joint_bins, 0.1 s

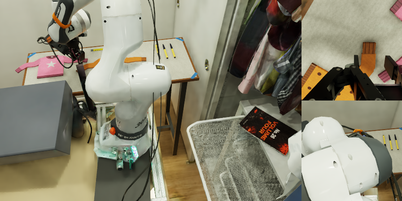R joints 98 30 22 -124 -24 150 93, 481 291 34, -1 0 -100, 70 71 -1, 47. Camera -564 -47 932, 65 -2 -76, -3 -100 0

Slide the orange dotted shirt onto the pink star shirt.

130 133 125 130 126 131 130 137
